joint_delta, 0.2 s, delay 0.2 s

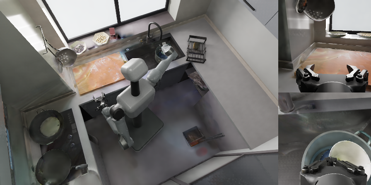R joints 21 10 -110 50 120 -13 -6, 392 -846 -7, 42 -35 -84, -52 -85 9, 5. L joints 98 -74 -33 -130 -12 17 3, 415 194 173, 95 -19 -24, -19 -98 3, 89. Camera -395 335 1776, 28 -27 -92, -69 -72 0

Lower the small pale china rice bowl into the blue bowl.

R228655515296691549396495
